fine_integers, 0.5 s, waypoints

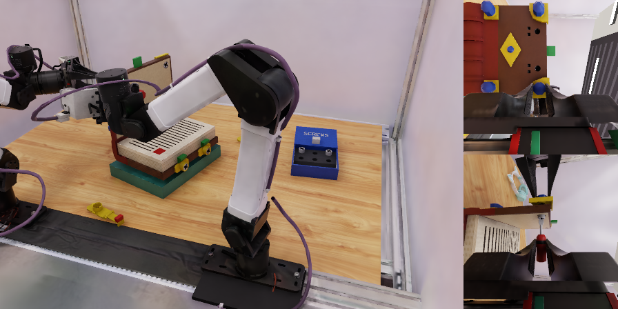R 210 59 257, 77 63 -9, 14 -3 99, 21. L 254 159 257, 55 -83 1, -1 1 100, 27. Camera -556 -440 623, 81 26 -52, 30 -95 0
20950,5913,25747,9632,17631,16934,2056,25435,15919,25716,15089,4562,4612,2678

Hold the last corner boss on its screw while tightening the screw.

20952,5897,25723,9770,17486,16911,0,25378,15668,25700,15085,4561,4658,0
